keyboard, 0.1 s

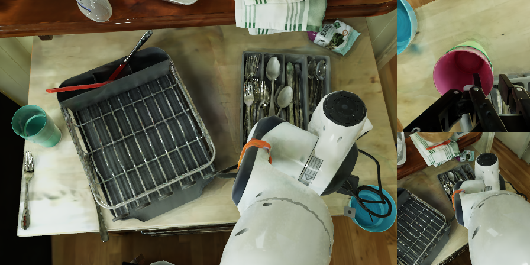R 288 906 217, 15 99 -3, -95 15 27, 25. Camera 1022, 0 95 30, 100 0 0

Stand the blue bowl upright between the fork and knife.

> d4 r15 s9 q2 z5
